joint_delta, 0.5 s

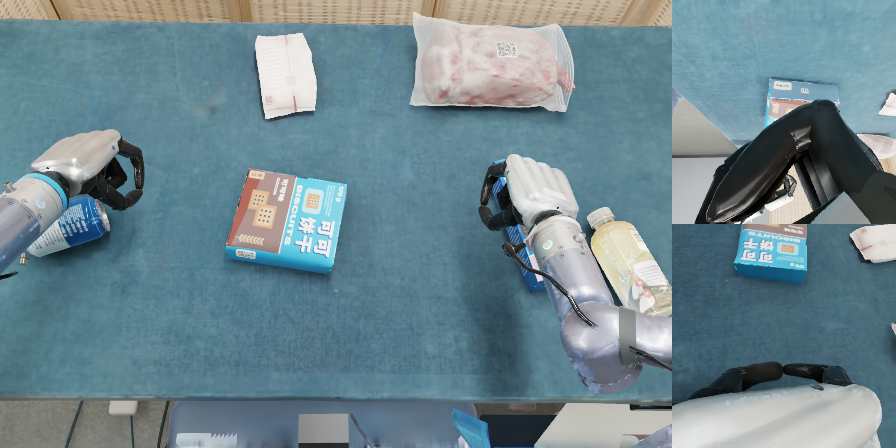R joints 33 -83 20 -112 -31 71 -38, 413 -207 128, 19 53 -82, 98 -12 15, 0, tips 0 97 104, -16 107 135, -25 76 98, -38 82 79, -53 78 68. L joints -40 -62 -10 -107 41 47 17, 408 251 149, 1 -61 -79, 100 0 1, 0, tips -2 96 105, 17 107 134, 25 80 93, 39 85 77, 54 82 65. Camera 0 2 854, 46 -1 -89, 2 -100 2

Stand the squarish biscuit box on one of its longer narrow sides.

R745372623722856397426500i500500500 L270363510813292207482500i500500500
